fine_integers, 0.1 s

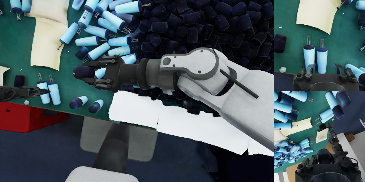R 338 114 254, -16 90 -41, -94 0 35, 35. L 223 304 83, -3 -31 -95, 33 -90 29, 53. Camera 370 -25 721, -11 -3 -99, 20 -98 1
33779,11435,25397,-14235,17765,12851,3531,22347,30429,8329,27938,4623,-1124,5259

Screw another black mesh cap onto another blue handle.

33739,11420,25391,-14239,17761,12840,0,22631,30273,7582,28210,4740,-1420,5330
